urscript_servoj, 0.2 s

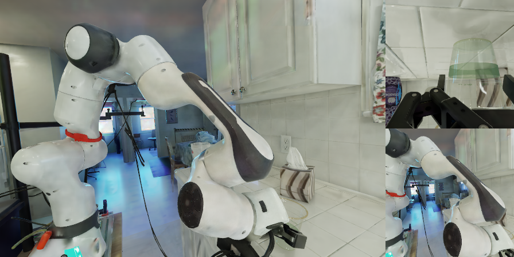R joints -37 21 -5 -129 111 135 -144, 533 -339 66, 86 7 -51, -7 100 3, 75. Camera 141 -602 388, 44 90 -7, 89 -44 -7
servoj([-0.6515, 0.3678, -0.0949, -2.2466, 1.9430, 2.3569, -2.5087])
rq_move(36)

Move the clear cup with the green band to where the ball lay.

servoj([-0.6517, 0.4244, -0.0965, -2.1982, 1.9789, 2.3460, -2.5608])
rq_move(35)
